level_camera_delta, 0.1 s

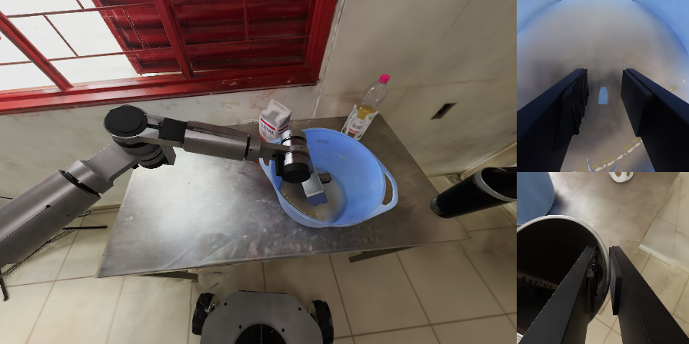R 591 381 227, -38 82 43, 80 6 60, 11. L 183 531 261, 40 91 6, 16 0 -99, 32. Base. Head 3 57. Camera 579, -2 84 54, 100 2 0

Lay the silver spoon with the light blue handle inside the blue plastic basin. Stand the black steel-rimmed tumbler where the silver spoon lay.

R500500500500500500494 L500488500500500500499
